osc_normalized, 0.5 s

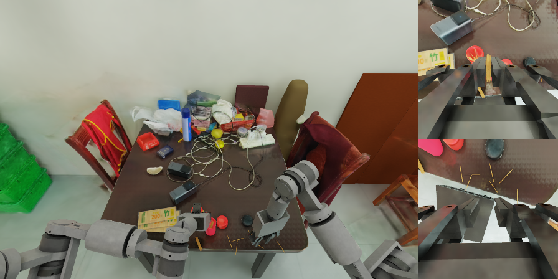R 386 -188 132, 0 1 -100, 28 -96 0, 27. L 485 28 136, 55 -14 -82, -8 -99 11, 9. Base. Camera 105 -1 900, 73 0 -68, -1 -100 0

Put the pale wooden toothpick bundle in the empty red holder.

[0.000, 0.000, 0.000, 0.000, 0.000, 0.000, 0.22, 0.045, -0.140, 0.031, -0.018, -0.210, -0.117, 0.83, 0.000, 0.000, 0.000]
